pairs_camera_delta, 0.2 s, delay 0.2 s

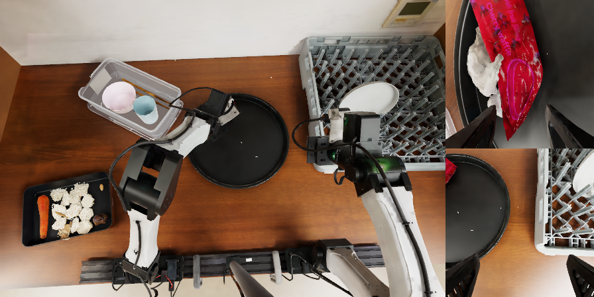R 270 -13 724, -2 -22 97, 100 -5 1, 85. L -33 -86 956, 3 -10 99, 63 77 6, 48. Camera 897, 0 -36 -93

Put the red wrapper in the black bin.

R: position x=+0 y=+0 z=+0 rotation rx=-0.1 ry=+0.0 rz=+0.1 grip=-1 | L: position x=-4 y=-1 z=+4 rotation rx=-0.1 ry=-0.2 rz=-0.1 grip=-1
